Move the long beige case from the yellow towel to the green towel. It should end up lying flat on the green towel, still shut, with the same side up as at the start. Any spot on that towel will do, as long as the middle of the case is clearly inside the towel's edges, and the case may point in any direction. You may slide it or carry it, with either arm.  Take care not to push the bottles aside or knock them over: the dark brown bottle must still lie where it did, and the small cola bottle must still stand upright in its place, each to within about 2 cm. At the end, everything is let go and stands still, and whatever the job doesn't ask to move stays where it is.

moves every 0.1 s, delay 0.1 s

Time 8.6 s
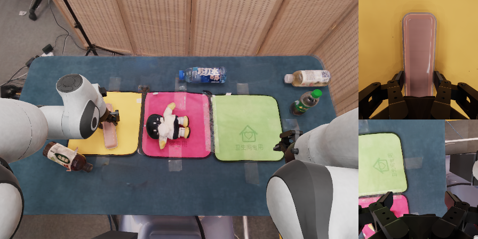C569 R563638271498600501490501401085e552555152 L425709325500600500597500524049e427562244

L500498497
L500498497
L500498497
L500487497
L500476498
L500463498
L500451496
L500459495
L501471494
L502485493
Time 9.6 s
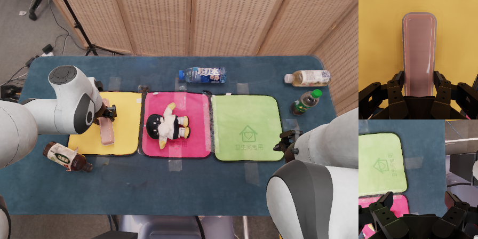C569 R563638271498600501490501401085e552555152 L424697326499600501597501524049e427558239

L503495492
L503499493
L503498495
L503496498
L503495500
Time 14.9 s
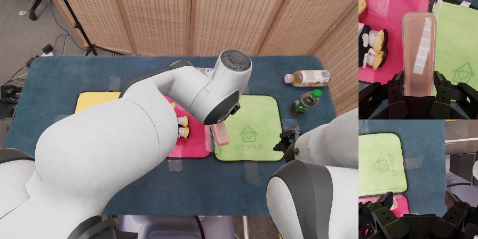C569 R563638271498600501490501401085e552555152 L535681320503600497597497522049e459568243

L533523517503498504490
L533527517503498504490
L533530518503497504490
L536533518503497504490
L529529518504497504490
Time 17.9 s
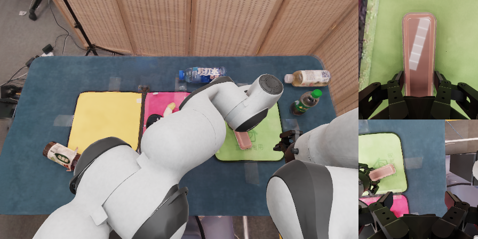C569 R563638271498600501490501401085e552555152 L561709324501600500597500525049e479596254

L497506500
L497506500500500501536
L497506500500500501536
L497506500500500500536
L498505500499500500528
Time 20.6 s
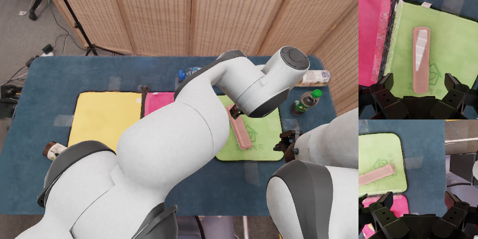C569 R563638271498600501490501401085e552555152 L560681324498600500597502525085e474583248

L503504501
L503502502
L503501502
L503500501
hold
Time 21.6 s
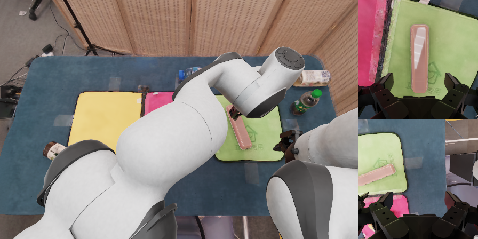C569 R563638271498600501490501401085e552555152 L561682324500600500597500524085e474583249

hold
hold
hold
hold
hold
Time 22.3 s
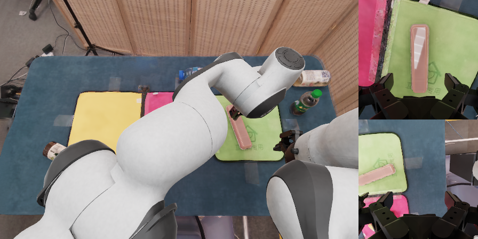C569 R563638271498600501490501401085e552555152 L561682324500600500597500524085e474583249

done
